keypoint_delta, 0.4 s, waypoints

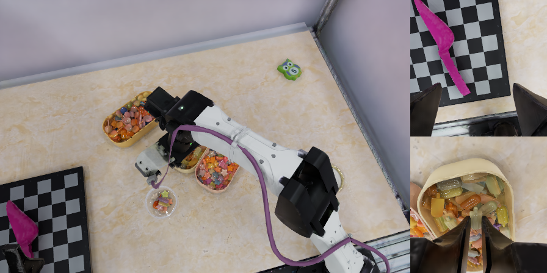R -52 682 240, -24 97 -7, -71 -13 69, 13. L -350 544 -39, -5 78 62, 100 -1 8, 85. Camera 740, 1 93 37, 100 -1 0

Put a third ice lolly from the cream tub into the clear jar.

R489434445465493527496495518 L501502499503499501494497502
